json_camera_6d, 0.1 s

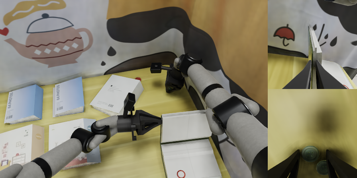R 152 -8 1001, -22 56 80, 20 -77 60, 41. L 81 105 759, 100 -7 0, 4 56 -83, 7. Camera 791, 0 -62 -78
{"right": {"position": [0.152, -0.008, 1.001], "rotation": [-0.955, -0.291, -0.057, 0.200, -0.774, 0.601], "gripper": 0.041}, "left": {"position": [0.081, 0.105, 0.759], "rotation": [-0.057, -0.827, -0.560, 0.040, 0.558, -0.829], "gripper": 0.007}}

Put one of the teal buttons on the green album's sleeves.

{"right": {"position": [0.151, -0.003, 1.002], "rotation": [-0.955, -0.291, -0.052, 0.200, -0.767, 0.609], "gripper": 0.033}, "left": {"position": [0.081, 0.105, 0.759], "rotation": [-0.057, -0.827, -0.560, 0.040, 0.558, -0.829], "gripper": 0.002}}
